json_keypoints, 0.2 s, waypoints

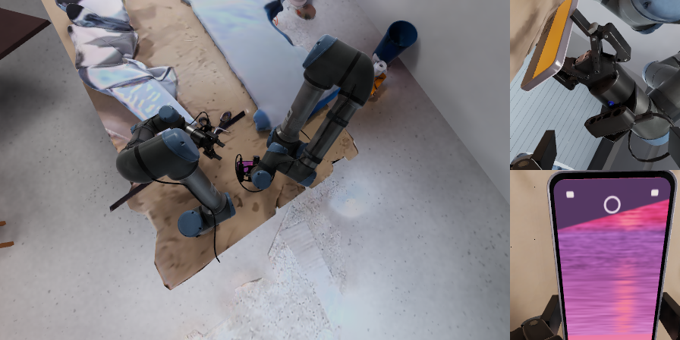R 97 -76 64, 32 -7 -94, 81 -49 32, 79. L 225 32 167, -89 -46 6, 31 -49 82, 87. Camera -56 13 1163, 13 -8 -99, -50 -87 0
{"right": {"points": [58.5, -67.6, 176.9, 57.2, -52.2, 48.1, 137.7, -100.3, 79.4]}, "left": {"points": [330.9, 87.3, 159.9, 241.2, 5.7, 210.6, 208.1, 58.1, 123.3]}}

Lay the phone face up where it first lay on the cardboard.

{"right": {"points": [67.5, -73.2, 165.4, 63.2, -70.3, 42.1, 112.7, -99.0, 53.5]}, "left": {"points": [330.4, 87.2, 160.2, 240.7, 5.4, 210.9, 207.5, 58.2, 123.2]}}
